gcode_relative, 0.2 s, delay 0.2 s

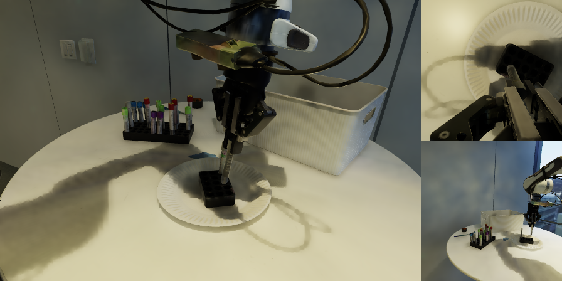R 370 -223 124, -7 10 -99, 53 85 5, 17. Camera -57 -355 346, 83 34 -44, 39 -92 3

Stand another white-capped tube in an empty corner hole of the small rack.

G91 G1 X0.2 Y-0.5 Z-0.1 A-0.1 B-0.1 C0.1 S0.1
